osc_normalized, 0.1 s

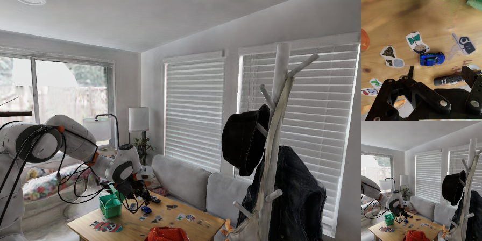R 574 134 72, 34 10 -93, 2 99 11, 87. Camera -58 -730 650, 72 68 -14, 69 -72 3

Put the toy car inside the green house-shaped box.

[0.000, 0.000, 0.000, 0.000, 0.000, 0.000, -1.00]
